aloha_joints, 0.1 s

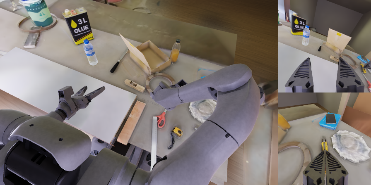R joints 42 -26 -149 -124 162 52 -55, 570 -234 36, 57 -34 -75, -52 -85 -1, 0. L joints 142 -18 -9 -168 -18 31 -11, 354 253 143, 93 -1 -36, 12 -93 34, 119. Camera 1 -173 836, 51 21 -83, 40 -92 1
[2.471, -0.311, -0.155, -2.929, -0.315, 0.548, -0.200, 0.99, 0.732, -0.446, -2.599, -2.164, 2.835, 0.900, -0.958, 0.00]

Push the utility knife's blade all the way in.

[2.471, -0.311, -0.155, -2.929, -0.315, 0.548, -0.200, 0.99, 0.726, -0.446, -2.600, -2.184, 2.833, 0.905, -0.957, 0.00]
